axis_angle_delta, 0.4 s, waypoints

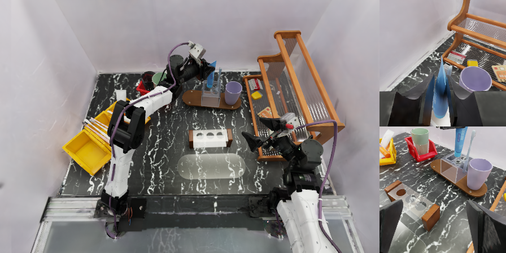R 244 -212 227, 79 61 5, 61 -79 0, 90. L 544 -74 236, 56 -83 3, -83 -55 4, 14. Camera -123 11 849, 51 2 -86, 0 -100 -2

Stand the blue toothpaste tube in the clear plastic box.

right position: 0.0 0.0 0.0; rotation: -0.23 -0.03 -0.97 0.1; gripper: 9.0
left position: -0.2 0.7 0.4; rotation: 0.44 0.85 0.30 0.7; gripper: 0.0
